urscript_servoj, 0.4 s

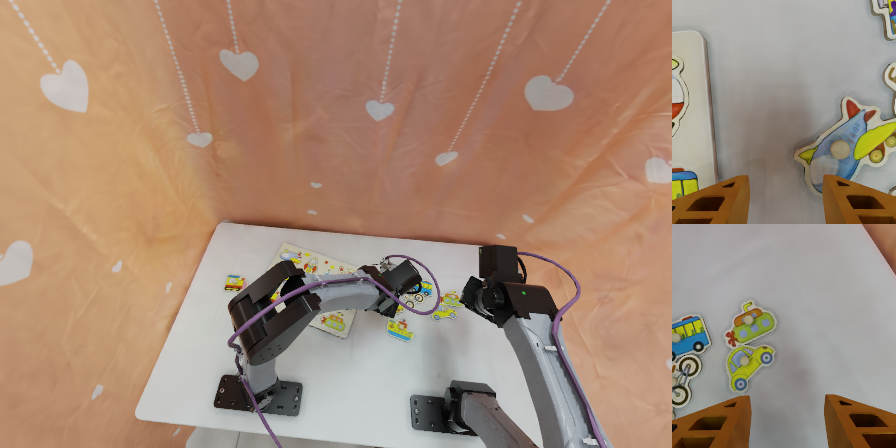R joints 0 55 51 -59 16 27, 219 -275 163, 42 -28 -87, -51 -86 3, 33. L joints -54 100 61 -31 -14 -31, 255 -48 48, 40 -12 -91, -34 -94 -2, 33. Camera -109 62 811, 63 3 -78, 9 -100 3
servoj([-0.0047, 0.9665, 0.8820, -1.0368, 0.2762, 0.4647]) # right
rq_move(163) # right
servoj([-0.9345, 1.7519, 1.0659, -0.5350, -0.2520, -0.5452]) # left
rq_move(164) # left

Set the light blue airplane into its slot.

servoj([-0.3758, 0.8779, 1.0104, -1.2896, 0.1020, 0.2118]) # right
rq_move(162) # right
servoj([-0.9990, 1.8167, 1.0642, -0.3749, -0.3172, -0.5827]) # left
rq_move(163) # left
